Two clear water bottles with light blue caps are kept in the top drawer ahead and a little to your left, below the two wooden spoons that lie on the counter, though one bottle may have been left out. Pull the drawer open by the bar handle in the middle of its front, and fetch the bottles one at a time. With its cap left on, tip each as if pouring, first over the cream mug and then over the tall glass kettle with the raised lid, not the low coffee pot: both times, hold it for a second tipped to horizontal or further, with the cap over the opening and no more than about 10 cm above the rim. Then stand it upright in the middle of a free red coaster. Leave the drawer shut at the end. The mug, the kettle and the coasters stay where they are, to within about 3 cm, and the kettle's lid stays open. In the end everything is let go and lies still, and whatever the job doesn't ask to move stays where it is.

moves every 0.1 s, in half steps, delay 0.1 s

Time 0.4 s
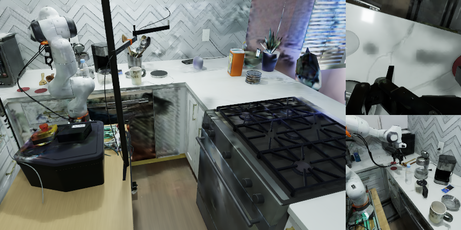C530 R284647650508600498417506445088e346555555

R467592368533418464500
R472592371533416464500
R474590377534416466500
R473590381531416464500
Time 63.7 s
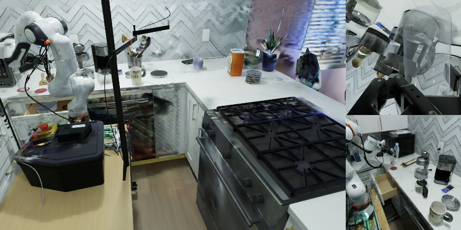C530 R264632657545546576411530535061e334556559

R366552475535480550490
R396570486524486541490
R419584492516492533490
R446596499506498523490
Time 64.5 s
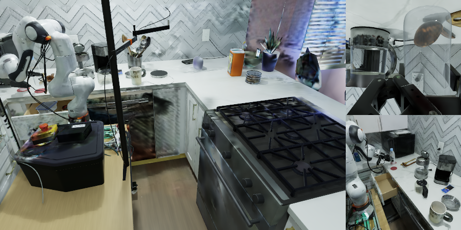C530 R247655653525540588403504525061e327558572

R483552499502506508490
R483536499502506508490
R484526500502506508490
R484514502504506505490
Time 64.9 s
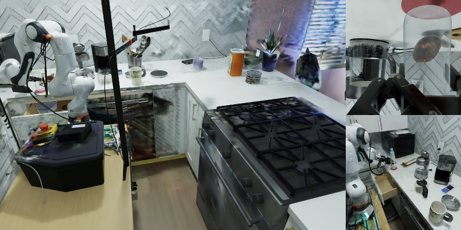C530 R247662653524541588403503525061e324560578

R484508502504506505490
R484504502504506507490
R484500502502506508490
R484500502502506508490
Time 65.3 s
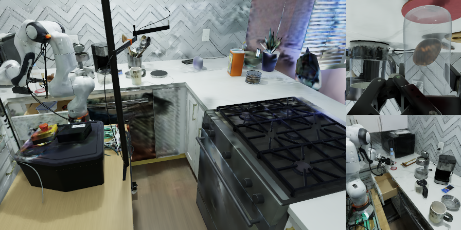C530 R247663653525540588403504525061e323561579

R484500502502506508490
R484500502502506508490
R486500502502504506490
R490502503
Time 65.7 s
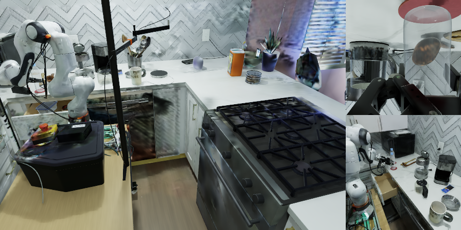C530 R245663653525540588404501527061e322561580

R495502504
hold
hold
hold
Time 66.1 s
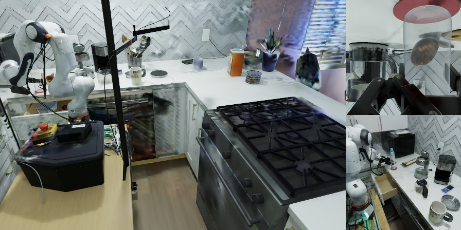C530 R245663653526540588404500528061e321562581

hold
hold
R502500499500500500528
R502500499500500500528
R501500498500500500528
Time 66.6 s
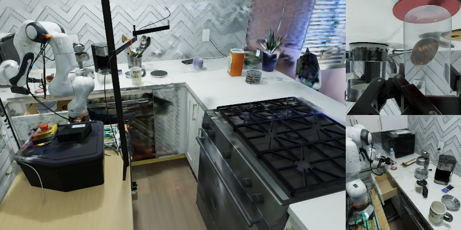C530 R244663654525540588404500528068e321562581

R503504497498500499521
R505506495498500499511
R505506495
R505506495
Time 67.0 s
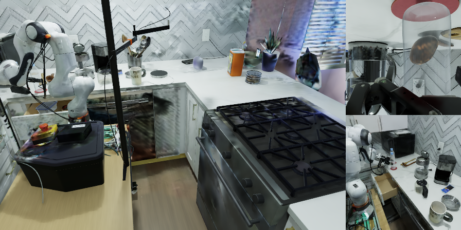C530 R244662654525540588404500528088e321562581

R505506495
R505506496
R503506497
R503504497
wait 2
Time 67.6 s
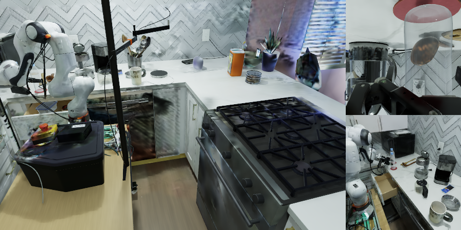C530 R245663653526540588404500528088e321562581

R497494488
R492488477
R483474449
R476458424
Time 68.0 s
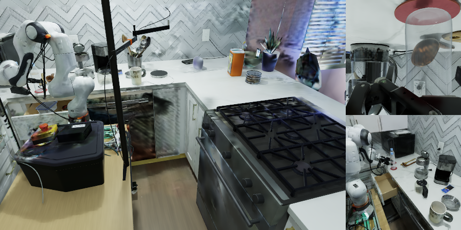C530 R244663651526541587404500528088e321561579

R470430402
R468408393
R479406396503494489500
R489414401505488480500
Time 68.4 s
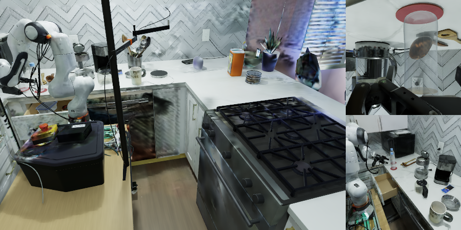C530 R239655635524542588404501527088e323560573

R519468414506472455500
R543520425506460434500
R567566434508448417500
R576588437512442409500
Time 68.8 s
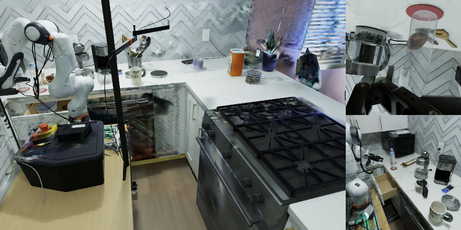C530 R243655621519536591404527510088e325558565

R569586443509436408500
R562580445507434407500
R547566452498436411500
R538552456493438415500
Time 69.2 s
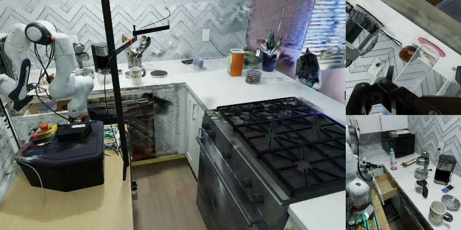C530 R254671611506530595428567483088e327558561

R526528466486442421500
R517508472481444424500
R512486482474452430500
R507470488470458436500
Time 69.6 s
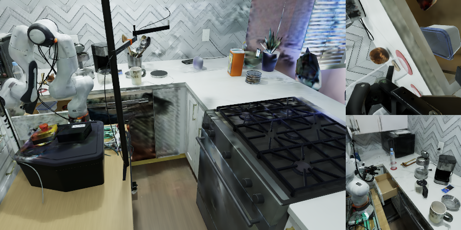C530 R259679605496544590469585457088e337557552

R498456494465464441500
R493452498462468444500
R493456496460468445500
R496464493458466445500
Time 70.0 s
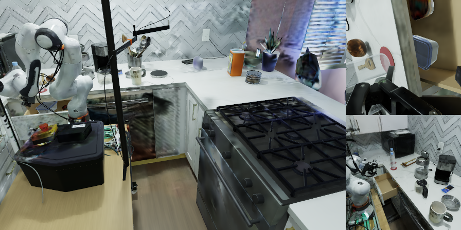C530 R259674604499562578502578438088e351557544

R498474484457458442490
R500482477456452440490
R507494465458442439480
R513502457460436439488
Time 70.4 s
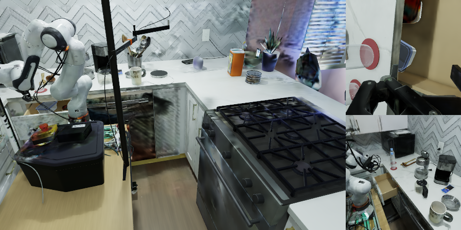C530 R260671601505578562537556426076e357557547

R525510447464426437474
R533516441466418439484
R541524432467410441466
R550532426465404443476
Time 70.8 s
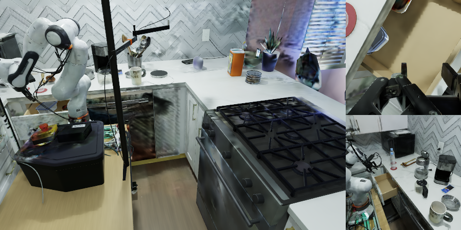C530 R263674592507588548577525442050e361556551

R554540427469404448465
R555546430470408452471
R550558442474420460471
R543570453478432465481
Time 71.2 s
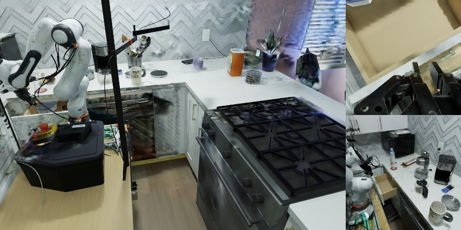C530 R270680580510593537598496482013e364556556

R529586469482450474487
R519604478486464481500
R509616489492478486500
R502624499495486489500
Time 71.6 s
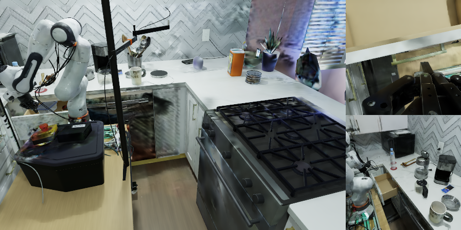C530 R274692575511594531599487505001e358555559

R498616507498494492500
R496606509
R496584507
R493562504
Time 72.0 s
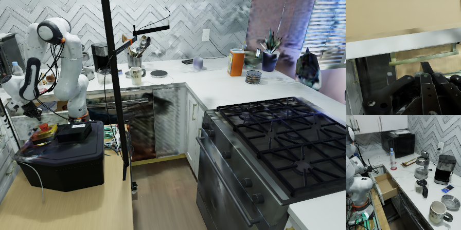C530 R275707576513594530598484508001e343555561

R488538503
R486520502
R488512501
R488508503
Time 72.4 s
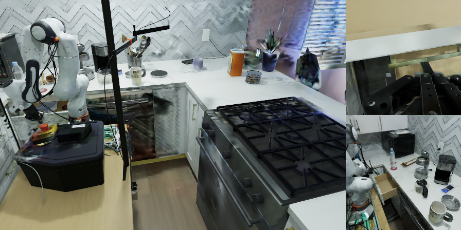C530 R275711576514595530598483508001e336556563

R491508505
R493508504
R494508502
R496506501
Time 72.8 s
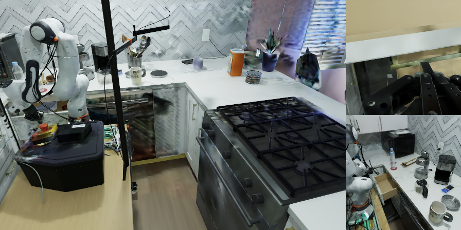C530 R274711577513594531598484508001e335556563

R496504501
hold
hold
hold
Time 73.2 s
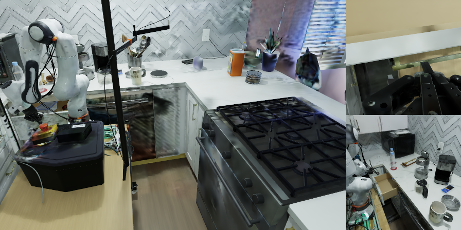C530 R273712577514594531598483507001e333556563

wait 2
R500498508
R498498515
R496498522
R493498527
R493498533502498499500
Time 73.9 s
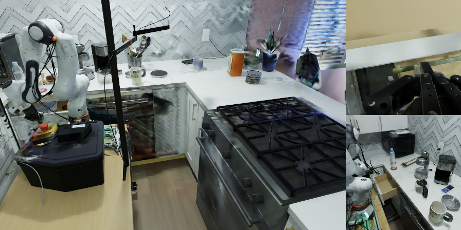C530 R273712579513594531598484507001e333556564

R491500536
R489500551506496500500
R485502564511496501500
R478500593519496503500
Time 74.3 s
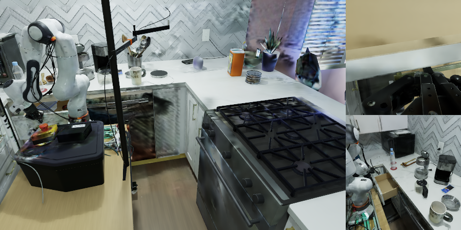C530 R272711583512593534598484509000e332556565

R472500614524496504500
R468500630528496505500
R466498638533496505500
R465498641535496505500
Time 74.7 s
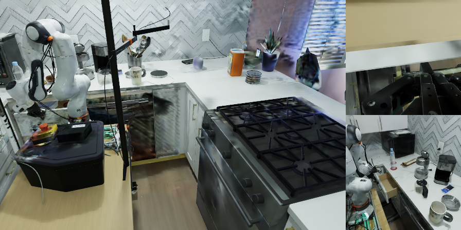C530 R268712597506589546599487511000e328558568

R465496641537496504500
R465496641536496502500
R464494639537496504500
R467494628532498503500
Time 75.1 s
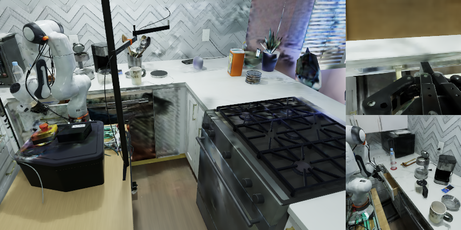C530 R264712615501580559598488513000e322560574

R468492617530498504500
R475492596523500502500
R478492579519500501500
R484492561513500501500
